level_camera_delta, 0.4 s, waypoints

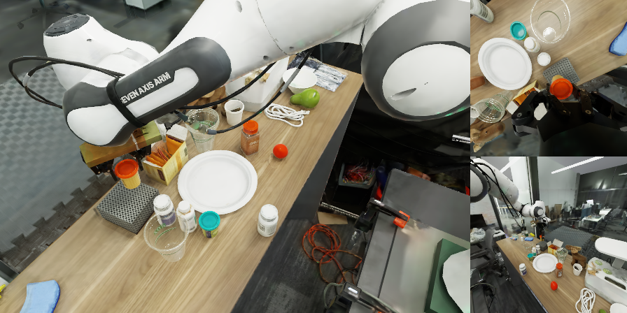R -243 564 450, 1 100 0, -87 1 -49, 52. Camera 723, 0 75 66, 100 0 0

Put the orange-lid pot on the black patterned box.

R486558499499501500460
